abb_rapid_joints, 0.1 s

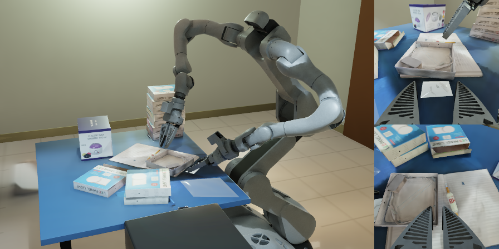R joints 60 -61 -148 -133 103 -14 -34, 441 -123 77, 42 27 -87, 55 -83 1, 23. L joints 84 60 19 -131 -30 18 -3, 342 50 24, 53 -62 -58, -76 -65 0, 92. Camera 970 1691 872, -32 -88 -34, -94 34 0
T_ROB_R: MoveAbsJ [59.7,-60.8,-148.3,-133.3,102.8,-13.5,-34.0], vmax, fine, tool0;
T_ROB_R: g_MoveTo 22.8;
T_ROB_L: MoveAbsJ [83.5,59.8,18.8,-131.0,-29.8,18.0,-3.3], vmax, fine, tool0;
T_ROB_L: g_MoveTo 92.5;

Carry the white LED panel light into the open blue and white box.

T_ROB_R: g_MoveTo 22.4;
T_ROB_L: MoveAbsJ [82.3,58.8,20.0,-129.8,-29.0,17.6,-3.7], vmax, fine, tool0;
T_ROB_L: g_MoveTo 94.2;
